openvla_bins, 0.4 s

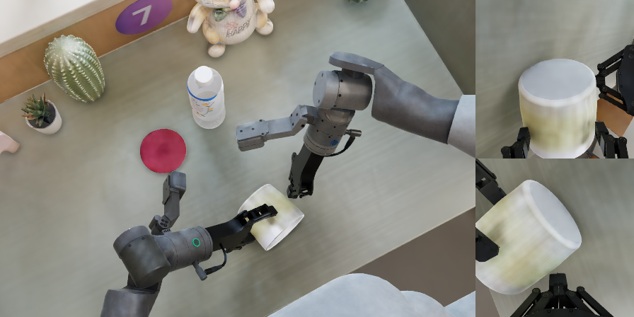R 99 64 1118, -24 65 72, -8 -75 65, 0. L 39 117 1080, 71 -13 70, 47 -66 -59, 72. Camera 1149, 0 -24 -97

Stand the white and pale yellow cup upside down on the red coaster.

122 128 118 140 122 131 0 126 126 121 139 122 135 255
